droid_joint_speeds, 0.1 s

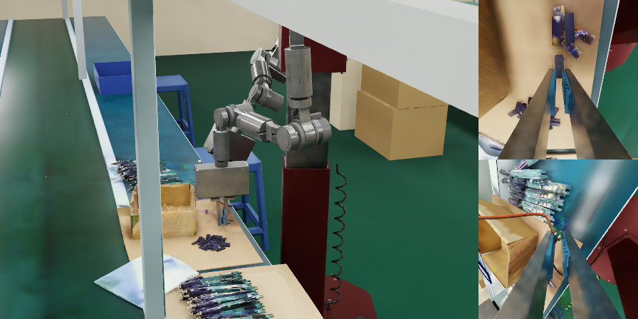R joints 124 -94 -14 75 6 -65 -19, 264 -15 62, 43 22 -87, -70 -53 -48, 8. L joints -85 -87 147 -93 2 88 20, 224 200 29, 0 -2 -100, -97 -22 0, 8. Torso joints 272. Base. Camera 131 1939 845, 2 -94 -34, -100 -3 0

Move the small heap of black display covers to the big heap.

[0.00, 0.00, 0.00, 0.00, 0.00, 0.00, 0.00, 0.97, 0.35, 0.67, -0.20, -0.82, -0.13, 0.08, 0.12, 0.93, 0.000, 0.000, 0.000, 0.00]
